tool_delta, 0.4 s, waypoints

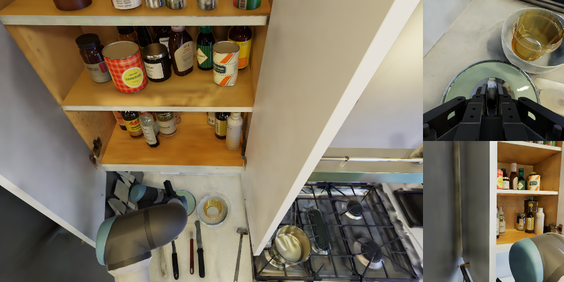R -187 1193 546, 57 79 24, 39 0 -92, 13. Camera 1305, -1 78 63, 100 1 0

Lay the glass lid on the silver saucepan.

R522500470500500500487
